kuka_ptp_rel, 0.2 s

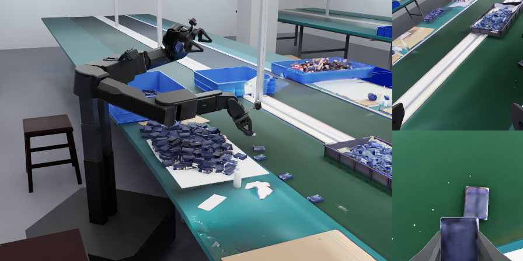R joints -78 6 82 -61 -77 -30 59, 634 40 69, 46 23 -86, 42 -91 -2, 31. L joints 99 -76 -58 142 67 45 -81, 340 302 389, 94 0 -34, -10 -95 -30, 99. Camera 1035 -1729 733, -32 88 -34, 94 34 0

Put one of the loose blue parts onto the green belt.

R: PTP_REL {A1 1.26, A2 -4.42, A3 0.66, A4 5.55, A5 0.38, A6 1.45, A7 -1.85}
R: GRIP(10.5)
L: GRIP(99.0)
